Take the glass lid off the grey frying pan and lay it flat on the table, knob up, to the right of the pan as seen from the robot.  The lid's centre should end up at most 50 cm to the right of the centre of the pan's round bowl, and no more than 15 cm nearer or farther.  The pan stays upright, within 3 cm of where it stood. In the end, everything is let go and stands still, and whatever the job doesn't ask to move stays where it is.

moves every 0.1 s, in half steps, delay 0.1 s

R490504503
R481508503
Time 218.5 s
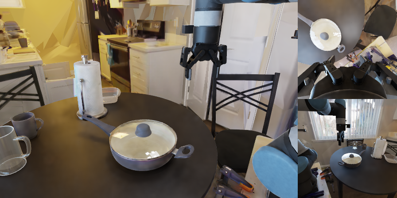C523 R542546404502600498598499522085

R454522507
R431534511
R398552518
R373566522502500501500
R351580527
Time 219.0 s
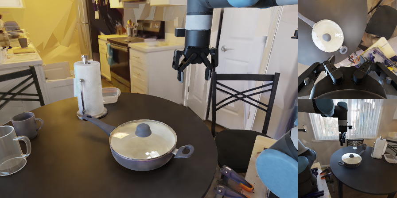C523 R535550406501600499598499522085

R338592528
R334602527
R334612527501500503500
R344622524
R353632523
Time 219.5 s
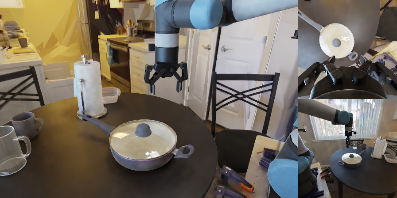C523 R512563410501600499598499522085

R381632517
R406630514
R437608507
R460588503
R478560500
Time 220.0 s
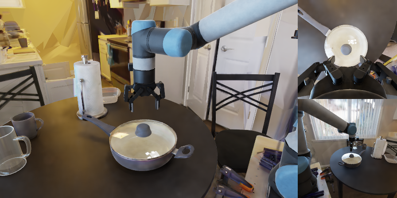C523 R494581414500600500598500522085

R490540498
R497524497
R500514496
R502510494
R502508494
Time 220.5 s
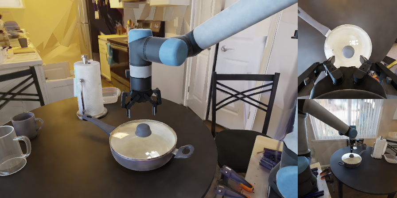C523 R492586414500600500598500522085

R502506494
R501506496
hold
hold
hold
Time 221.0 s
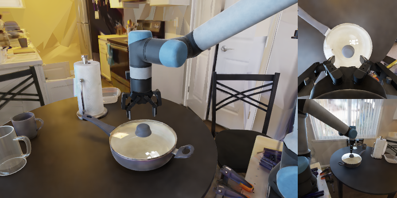C523 R493587413500600500598500522085

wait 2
R501506503
R501516503
R503536503
R505556504
R505566504
R503568503
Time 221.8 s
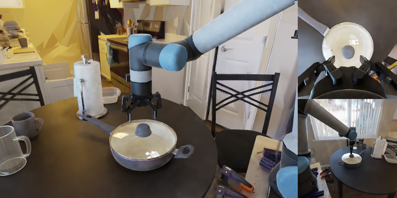C523 R493591413500600500598500522085

R503560503
R501552503
R501542503
R501532503
R501522503500500500460
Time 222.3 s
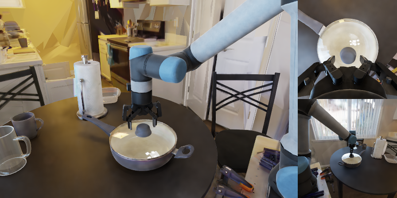C523 R493600414500600500598500522085

R501514503500500500460
R501508503500500500460
R501504503
R502502501500500500460
R502500501500500500460
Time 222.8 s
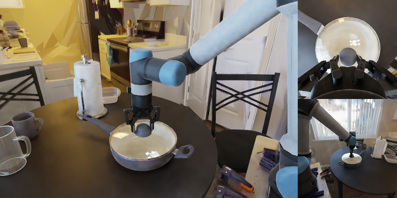C523 R493602414500600500598500522056

R503498499500500500460
R503498499500500500460
R503498499500500500460
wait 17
R502486501
R502474501
R502446501
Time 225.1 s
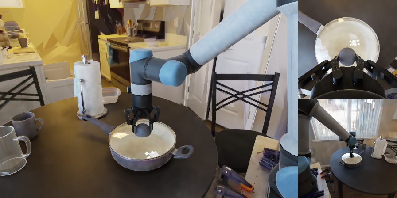C523 R493602414500600500598500522052

R502418501
R499412502
R499416502
R497436503
R497454503
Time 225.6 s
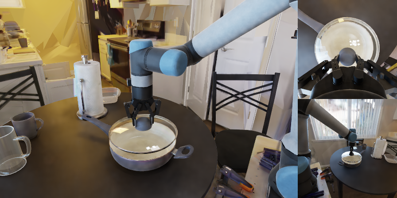C523 R494593413501600499598499522052

R497468503
R497478503
R497482503
R497486503
R497488503
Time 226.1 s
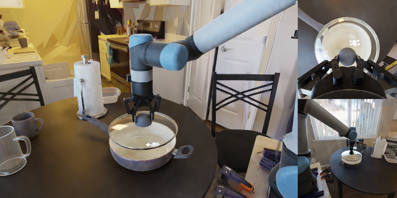C523 R494590413501600499598499522052

R497490503
R499494502
hold
hold
hold
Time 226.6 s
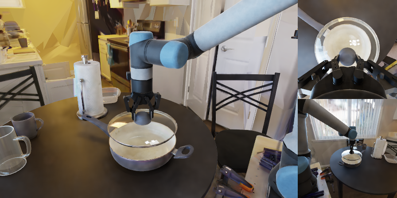C523 R493588414500600500598500522052

hold
R500504500
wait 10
R504500510
R510500523
R521500556
R531500585
R544498627
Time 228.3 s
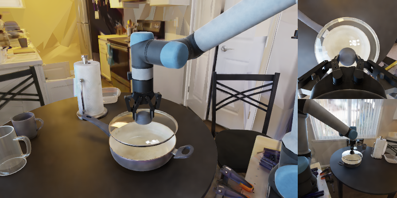C523 R494589416500600500598500522052

R555498658
R563498682
R570498696
R574498704
R575498706
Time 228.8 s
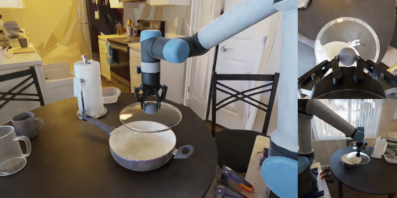C523 R502589439500600500598500522052

R577508707
R575516706
R572546697
R570572687
R557604654
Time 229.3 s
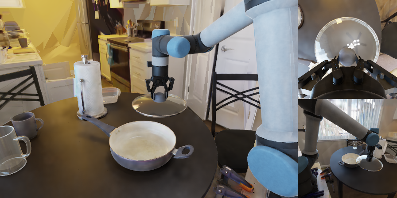C523 R513591470500600500598500522052

R544630621
R530628581
R519622550
R510598528
R505580515
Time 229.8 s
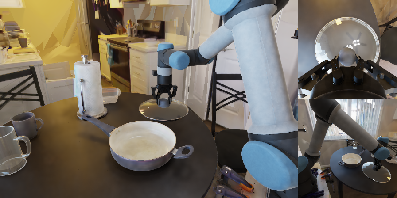C523 R519609487500600500598500521052

R503560508
R501546503
R502530501
R502518501
R502510501
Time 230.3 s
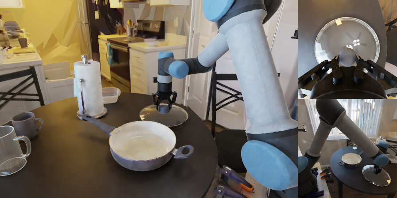C523 R519618488500600500598500522052

R502506501
hold
hold
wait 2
R501500498500500500533
R501500498500500500533
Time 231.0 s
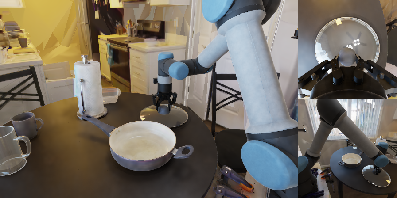C523 R519618488500600500598500522052

R501500498500500500533
R501500498500500500533
R501490498500500500532
R501482498500500500517
R500454500
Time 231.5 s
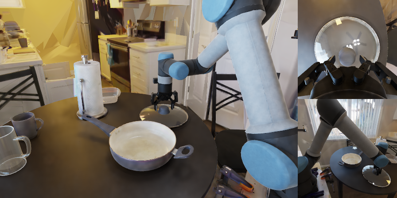C523 R520619488500600500598500522084

R500430500
R499396502
R499368502
R499362502
R499362502
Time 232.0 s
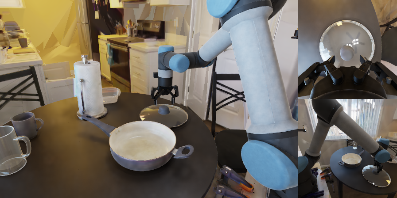C523 R520608488500600499598500522085

R499386502
R497408501
R497438501
R497458501
R497474501
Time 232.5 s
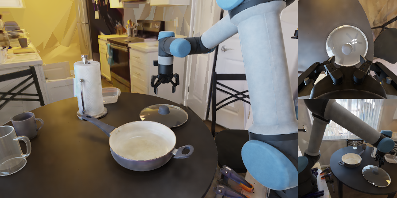C523 R520594488500600499598500522085

R497482501
R497486501
R497488501
R497490501
R497494501
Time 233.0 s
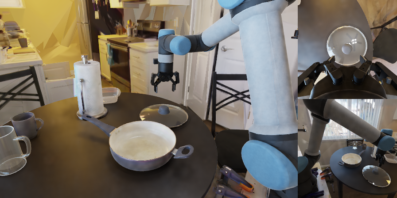C523 R520592488500600499598500522085

R500496500
hold
hold
hold
hold
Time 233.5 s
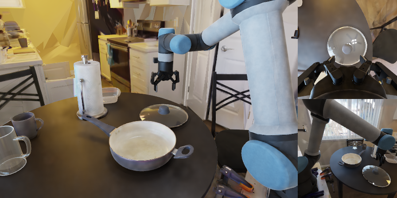C523 R520591488500600500598500522085

hold
hold
hold
hold
hold
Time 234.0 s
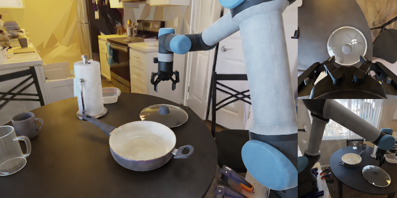C523 R520591488500600500598500522085

hold
hold
hold
hold
hold
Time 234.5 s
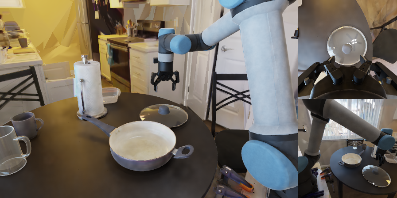C523 R520591488500600500598500522085

done
